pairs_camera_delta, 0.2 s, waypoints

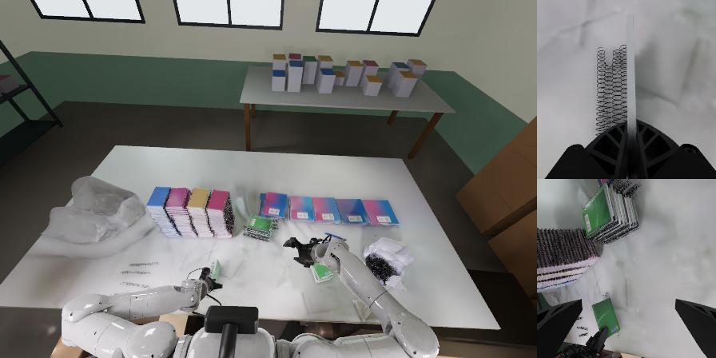R 99 345 1031, -62 20 76, 57 78 26, 88. L -272 503 1090, 9 24 97, 99 3 -11, 6. Camera 1206, 3 -69 -72

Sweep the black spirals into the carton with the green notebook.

R: position x=+0 y=+0 z=+0 grip=+1 | L: position x=-42 y=-2 z=+2 rotation rx=+0.0 ry=-0.6 rz=+0.3 grip=-3
